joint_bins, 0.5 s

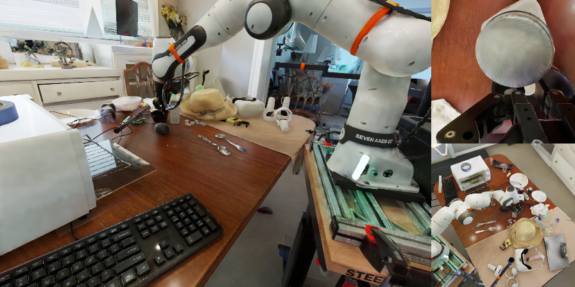R joints -8 63 -10 -63 1 138 -12, 788 -234 47, 17 -20 -97, 2 98 -20, 19. Camera 248 651 356, 25 -87 -42, -95 -31 8

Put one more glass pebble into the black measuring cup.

127 129 129 129 127 127 129 0
